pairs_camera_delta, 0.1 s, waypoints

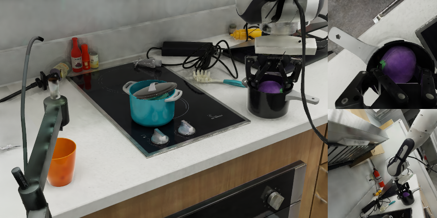R 270 -41 1212, -1 88 48, -100 -5 7, 63. Camera 599, 0 -88 -48

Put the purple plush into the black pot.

position x=+0 y=+0 z=+0 rotation rx=+0.6 ry=+0.4 rz=-0.3 grip=-40
